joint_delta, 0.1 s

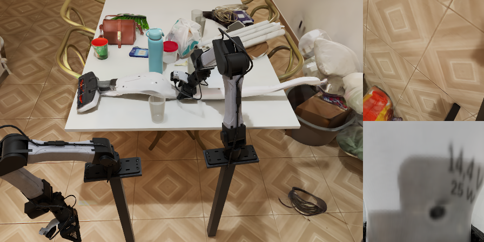R joints 9 111 65 -25 -32 -69, 382 -81 21, 19 55 -81, 98 -16 13, 61. L joints 101 158 54 -3 -32 -15, -119 404 -247, -45 -36 -82, 80 24 -55, 94. Camera -647 102 907, 68 -13 -72, -16 -99 3

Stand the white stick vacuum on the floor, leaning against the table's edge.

R507487511533428512459
